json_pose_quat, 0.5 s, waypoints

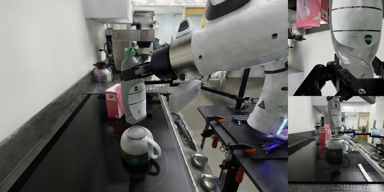R 598 95 291, 68 -64 -36, 68 73 -1, 60. Camera 573 511 403, -3 -91 -40, -100 4 0
{"arm": {"position": [0.598, 0.095, 0.291], "rotation": [0.523, 0.300, 0.769, -0.212], "gripper": 0.060}}

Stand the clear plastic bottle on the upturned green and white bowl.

{"arm": {"position": [0.593, 0.108, 0.268], "rotation": [0.557, 0.302, 0.738, -0.230], "gripper": 0.021}}
